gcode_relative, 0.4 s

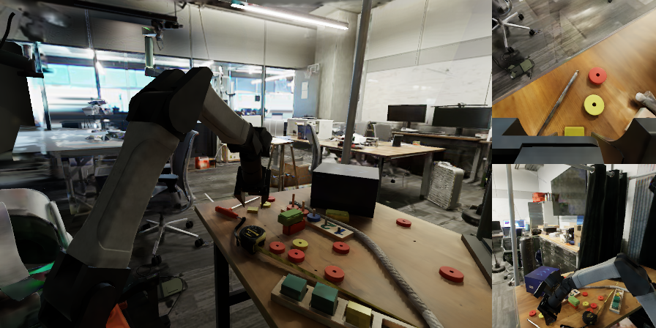R 484 194 24, 48 40 -78, 64 -77 0, 53. Camera -2 -329 316, 64 74 -22, 76 -65 1

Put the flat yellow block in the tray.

G91 G1 X0.0 Y0.5 Z0.1 A0.0 B0.0 C0.0 S53.0
